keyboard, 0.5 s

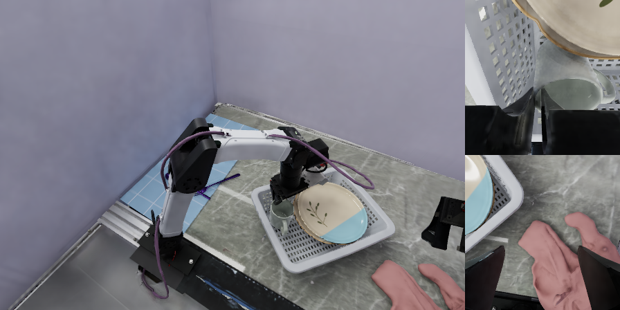R 470 470 185, 21 76 62, 95 -1 -31, 86. L 142 606 367, 14 99 4, 31 -1 -95, 7. Camera 703, -1 73 68, 100 1 0

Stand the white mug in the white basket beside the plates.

L> s1 x7
